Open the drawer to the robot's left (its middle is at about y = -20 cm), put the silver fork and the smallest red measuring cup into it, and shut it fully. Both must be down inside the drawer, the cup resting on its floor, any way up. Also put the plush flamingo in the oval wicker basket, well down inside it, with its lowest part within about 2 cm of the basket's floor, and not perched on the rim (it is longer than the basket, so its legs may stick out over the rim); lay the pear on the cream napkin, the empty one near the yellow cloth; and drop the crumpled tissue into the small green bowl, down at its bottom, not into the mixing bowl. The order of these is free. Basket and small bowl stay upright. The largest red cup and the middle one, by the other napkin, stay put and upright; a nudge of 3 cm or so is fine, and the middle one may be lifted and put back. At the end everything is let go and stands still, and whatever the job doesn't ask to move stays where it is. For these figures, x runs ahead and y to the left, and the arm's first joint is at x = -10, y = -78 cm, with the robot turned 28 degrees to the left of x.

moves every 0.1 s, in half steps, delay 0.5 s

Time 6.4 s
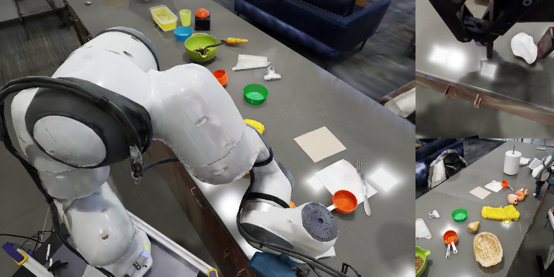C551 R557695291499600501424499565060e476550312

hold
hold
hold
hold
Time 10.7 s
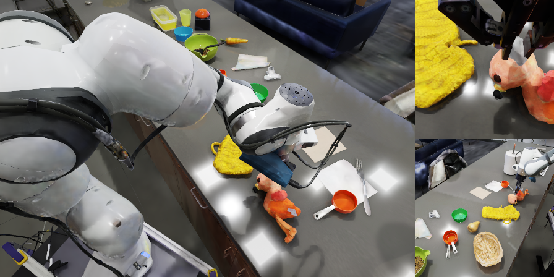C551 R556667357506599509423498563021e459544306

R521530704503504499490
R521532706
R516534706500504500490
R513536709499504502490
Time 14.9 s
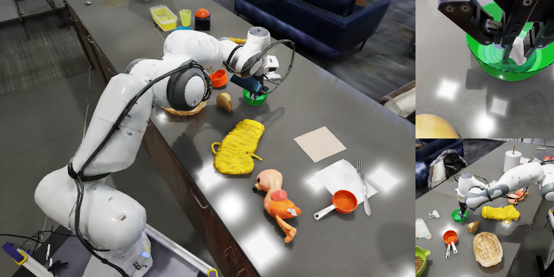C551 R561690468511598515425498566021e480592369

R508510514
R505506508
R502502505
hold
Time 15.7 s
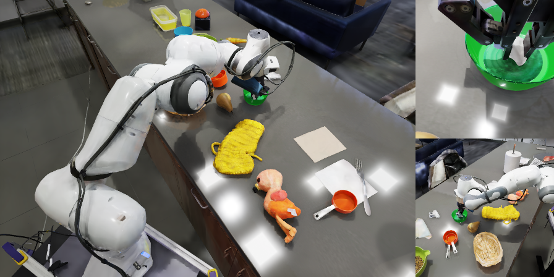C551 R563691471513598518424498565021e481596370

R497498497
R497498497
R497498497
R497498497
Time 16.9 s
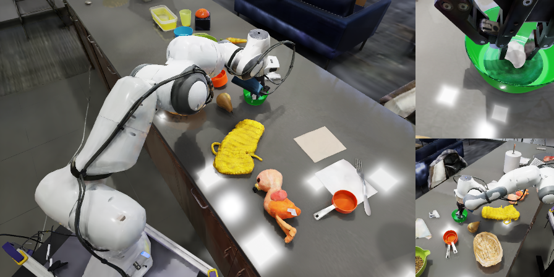C551 R563691472513597519424498565034e481597370

R497500497
hold
hold
hold
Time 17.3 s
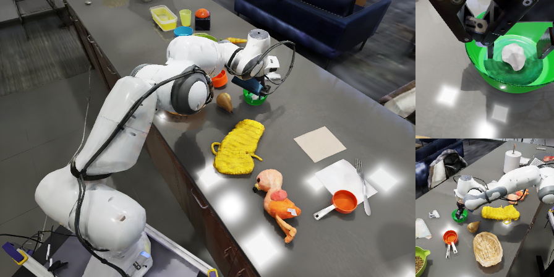C551 R563691472513597519424498565058e481597370

hold
hold
R499476496
R496452492
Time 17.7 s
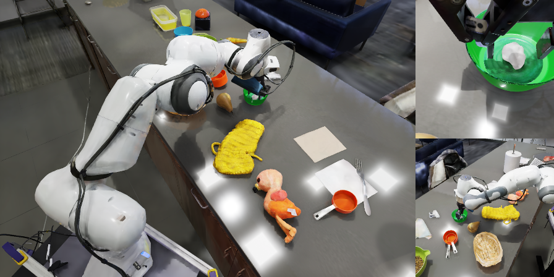C551 R563691471512598518424498565058e481597370

R484414479501486496500
R472382466504472495500
R435382444507446492500
R402392426510424491500
R367426409514410490500
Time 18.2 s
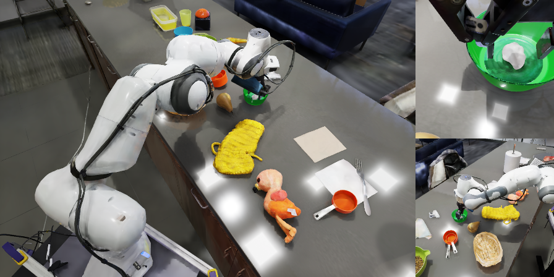C551 R563690471512598518424497565058e481595370

R345454394517406489500
R342476391516416491500
R348484391515428493500
R381488407513448494500
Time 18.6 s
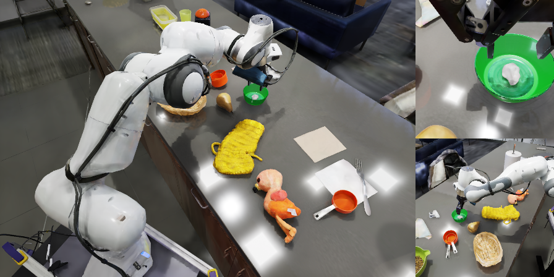C551 R560675470511597523416497553058e479584365

R411490423511464493500
R452494446509482493500
R479498465507492494500
R497502478507498494500
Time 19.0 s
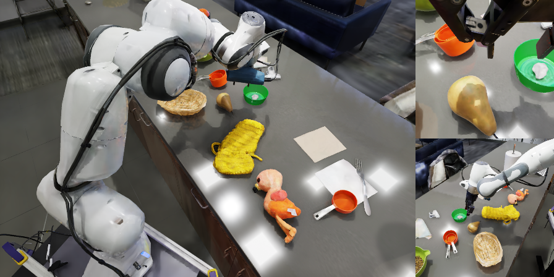C551 R537666459499594533400497507058e472564349

R507502488507500494500
R511502493507500494500
R510502495506500496500
R508502495
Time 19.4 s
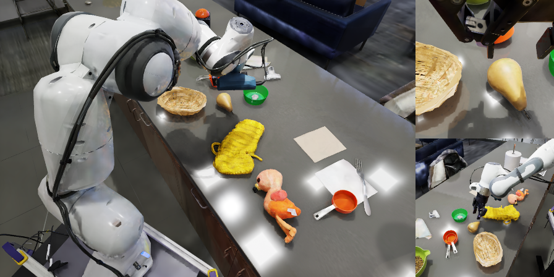C551 R526664452495594535400497493058e467556341

R506500496
hold
hold
hold
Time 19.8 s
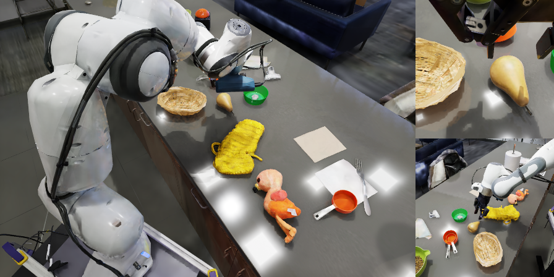C551 R525664450496593535400498492058e466555339

hold
hold
hold
hold
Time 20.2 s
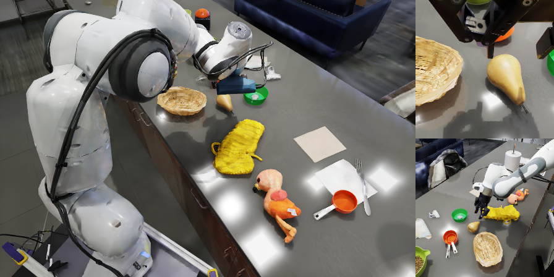C551 R526665449497593537400500492058e466554339

R505518510500478500530
R506534517500456500530
R510554525499438502528
R514570533497428503519
R511584545499448504510
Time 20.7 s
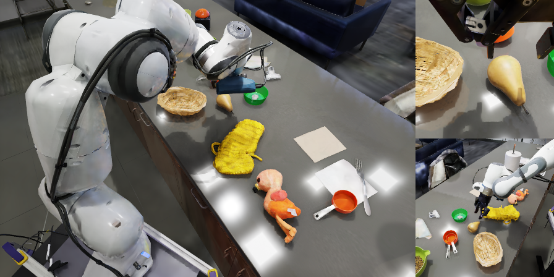C551 R526664449497593537400500492058e466554339

R506594553499468504500
R497598554499484504500
R491594554499492504500
R497576548
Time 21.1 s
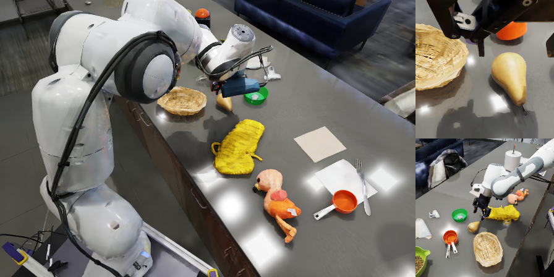C551 R525668449491593536404502472083e469556340

R501562543
R507538534
R507522526
R509512522
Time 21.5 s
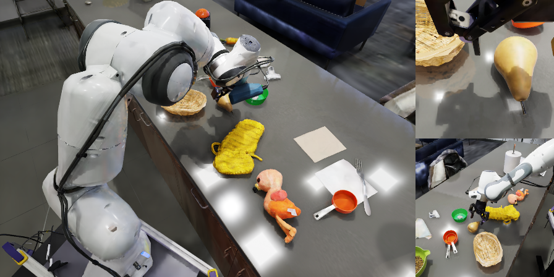C551 R525680453484593533410500456088e475563347

R508508520
R506508519
R506510517
R505510515
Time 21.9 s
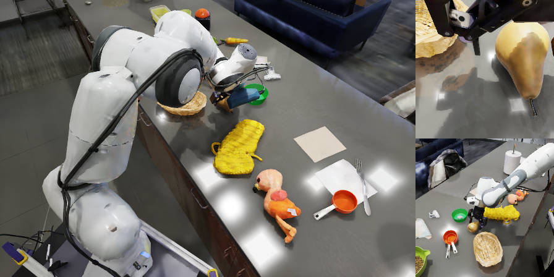C551 R524688456483593532411499455088e478568351

R502510511
R502506505
R504502501
R503498497
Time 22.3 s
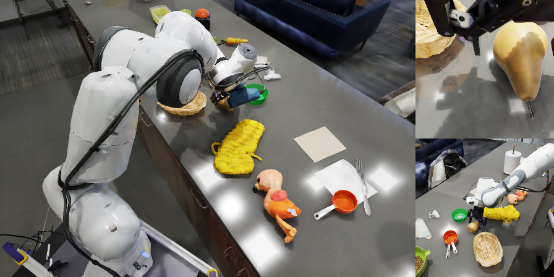C551 R524688457483593533411500455088e479568351

R503498497
R499498496
R499498496
R497498497
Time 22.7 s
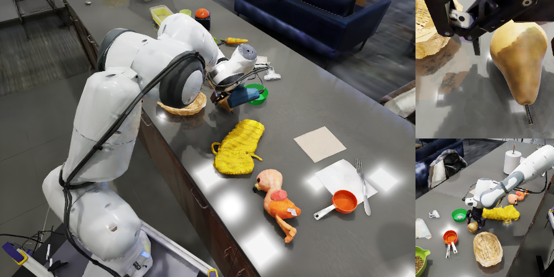C551 R524689459483593533411500455088e479570353

R497498497
R497498497
R497498497
R497498497
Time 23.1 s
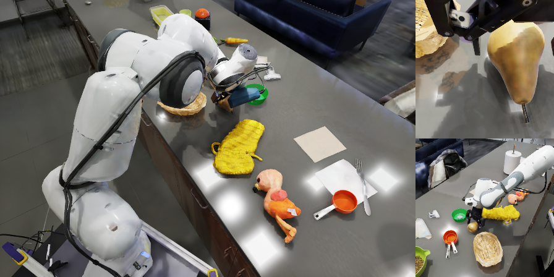C551 R525689460483593533411500455088e479570353

R497498497500500500460
R497498497500500500460
R498498495500500500460
R498498495500500500460
R498498495500500500460
R498500495500500500460
R498500495500500500460
R499500496500500500460
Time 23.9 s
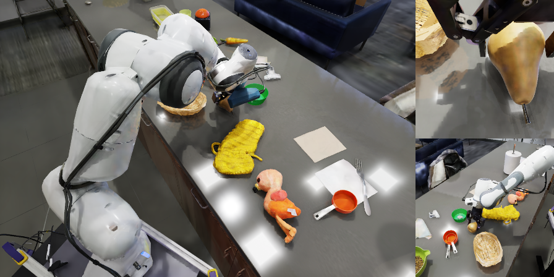C551 R525689460483593533411500455071e479570353

hold
hold
hold
hold
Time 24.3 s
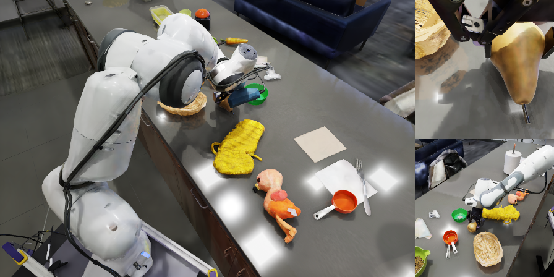C551 R525689460483593533411500455064e479570353

R504470499
R504440499500504500490
R531408486500514500490
R551384470499524502490
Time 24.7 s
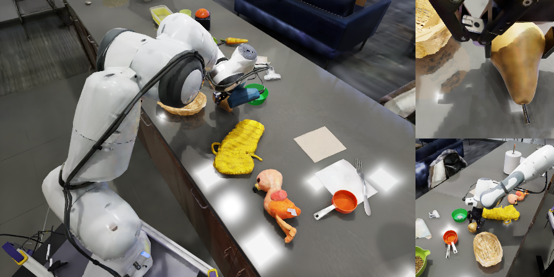C551 R525689459483593533411500455064e479569353

R592404440497532503490
R625432420496538505490
R648466405496544505490
R659488403495546507490
R657498408495550507490
R657496419497552508490
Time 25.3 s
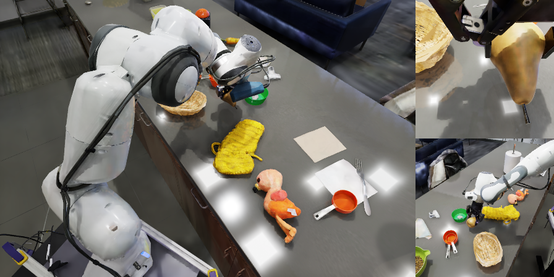C551 R530678458487592536408502461064e477566349

R660494430500552506490
R666494437500552506490
R669500438500552506490
R674502438500554506490
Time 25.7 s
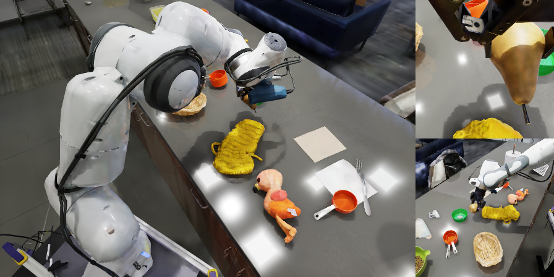C551 R553671444495593538402503481064e479563343

R676504439500552506490
R678506439500550506490
R675516440500546506490
R674526442500544506490
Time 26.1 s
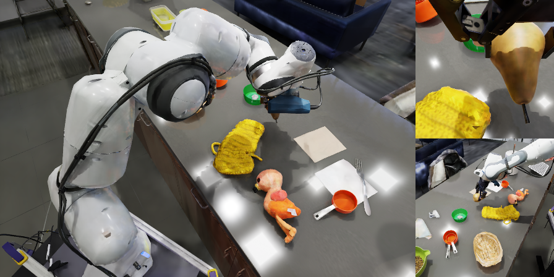C551 R580668427506593537401502511064e486565340

R643564458500538506490
R613598477501534504490
R570608500501524504490
R543602516499516504490
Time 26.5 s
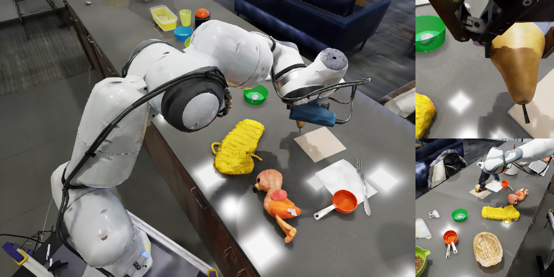C551 R601667415514592535406502533064e492570340

R530572522500510500490
R524546522501506498490
R520530520
R516526521
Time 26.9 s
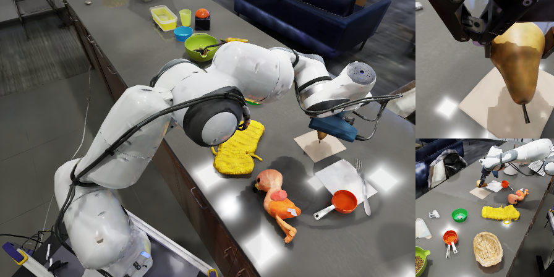C551 R620673405519593532413500550064e501580340

R514528520
R512532519
R513528517
R513522517
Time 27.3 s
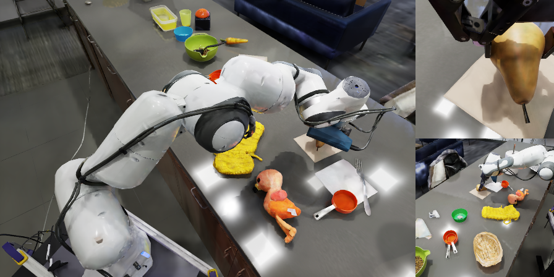C551 R622684405519593531415500553064e505587342

R513516517
R513512517
R513510516
R511508510
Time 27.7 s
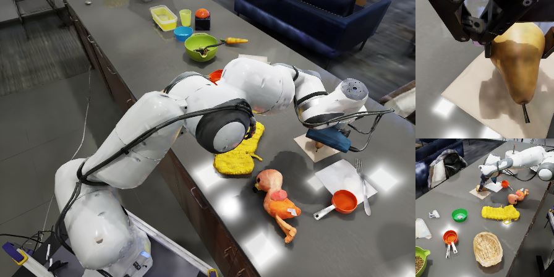C551 R623686405520593530416500553064e506589343

R509506505
R504502499
R501498496
R499496496
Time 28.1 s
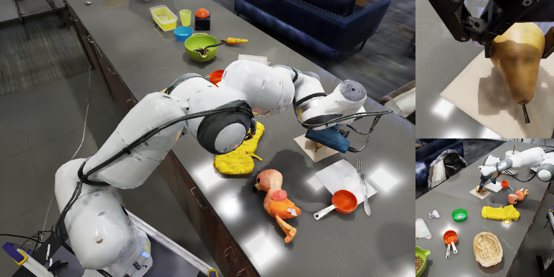C551 R623688407520593531416500554064e506590343

R498496495
R497498497
R494498498
R494498498
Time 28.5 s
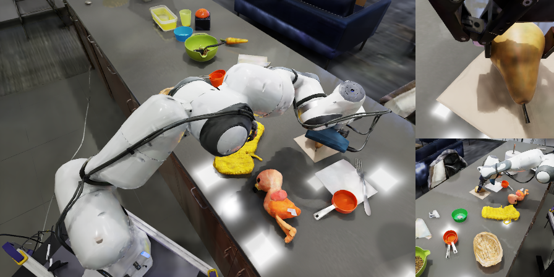C551 R624689408521593531416500555064e507593344

R494498498
R495498496
R495498496
R495498496499500502524
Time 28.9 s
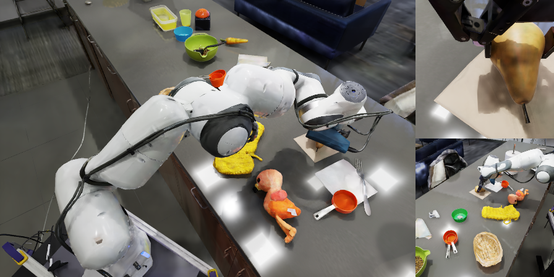C551 R625689408521593532416500555064e507593343

R495498496499500502524
R495498496499500502524
R495498496499500502518
R495500496499500502509
R494500498
R494502498
R494502498
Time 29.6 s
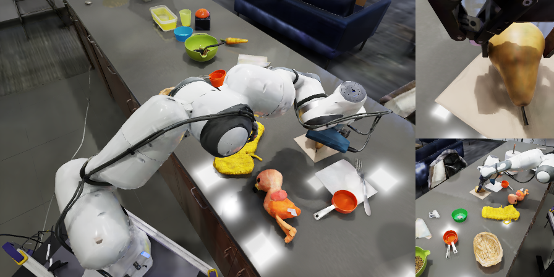C551 R625689408521593531416500555075e507593343

R496502499
hold
hold
hold
R495476492
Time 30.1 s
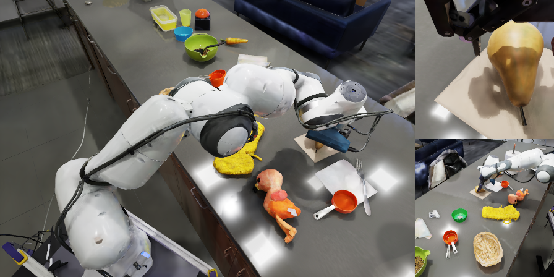C551 R625688408521593531416500555088e507592343

R488452485
R476414468497494501500
R463384450495488502500
R433380422489478507500
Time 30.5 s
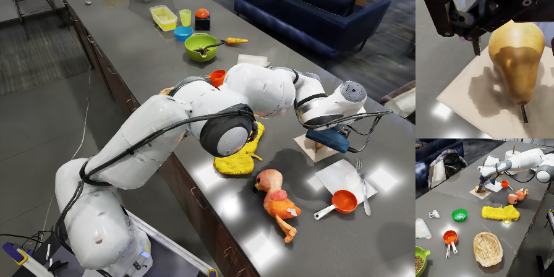C551 R624689408520593531416500555088e507592343

R409388401485468507500
R384420381481462510500
R368448371479458510500
R360468366478454509500
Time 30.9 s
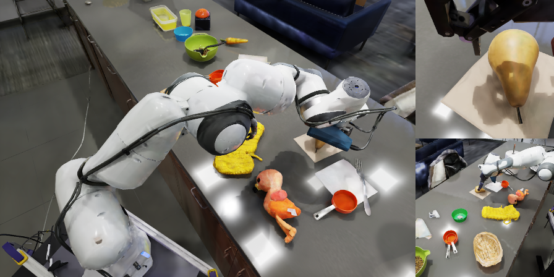C551 R623682406520593531416500554088e505587341

R358478365476452506500
R357478367475452504500
R358474369478452503500
R361470373478454501500
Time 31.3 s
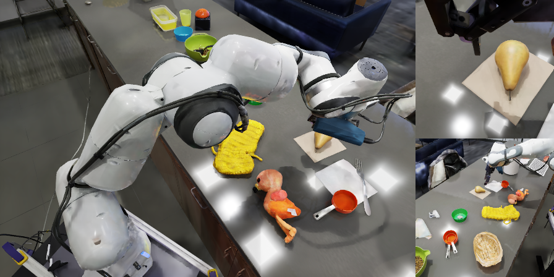C551 R612666393512596526409500542088e497572334

R363466373481456499500
R371466381485462499500
R378468390488466498500
R403472416495476496500
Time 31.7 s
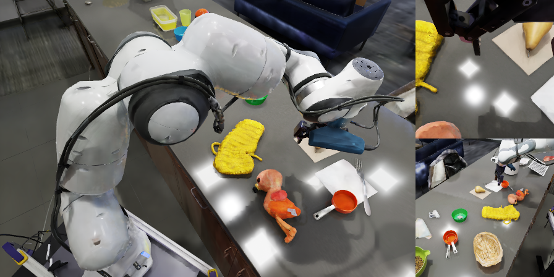C551 R593663373502599514402499520088e485558326

R425476437497482497500
R459482466501488496500
R486488486503492497500
R503492497504496495500
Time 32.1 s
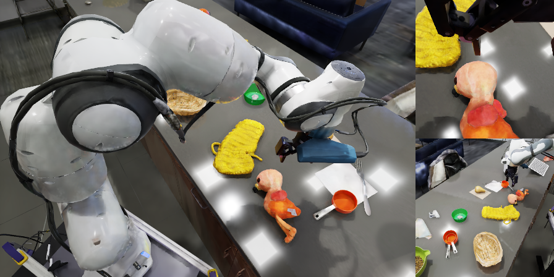C551 R574659354498600502400498500088e471548316

R515494501504496495500
R520494503504498495500
R521494506504498495500
R523494506504498495500
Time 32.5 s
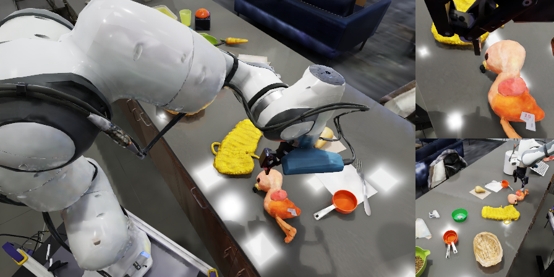C551 R561656344498600498400498492088e459544308

R520494509
R516496510
R509498510
R506502507
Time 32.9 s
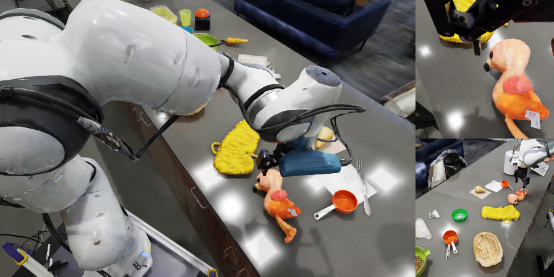C551 R560656343498600498400498491088e457544307

R502504505
R501504503
R501504503
R501504503
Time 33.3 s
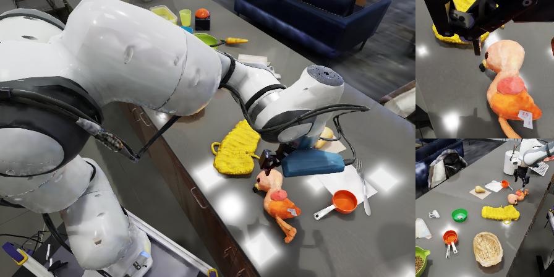C551 R562655343500600499400500490088e457544306

R502504501
hold
hold
hold
hold
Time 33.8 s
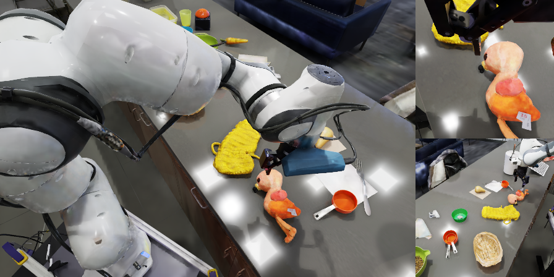C551 R562655344501600499400500490088e458544307

hold
R503524499500502500490
R504548499500502500490
R507584498500504500492
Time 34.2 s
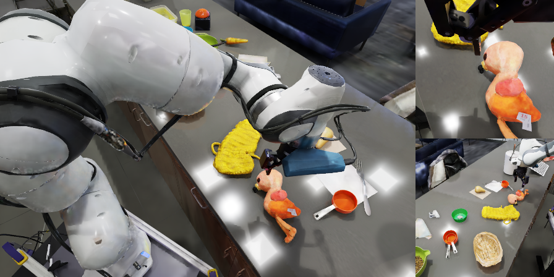C551 R562656344500600500400500490088e458544307

R505612498
R501622496
R498622495
R495610496
R494600498
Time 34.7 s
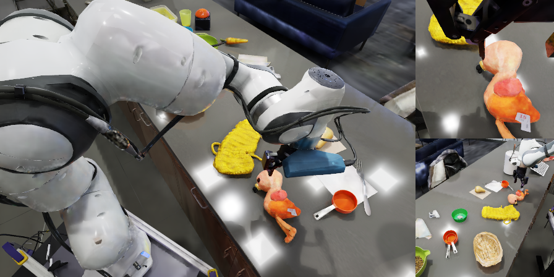C551 R563658344501600500400501491078e460544308

R494578498
R494562500
R491536501
R490518503
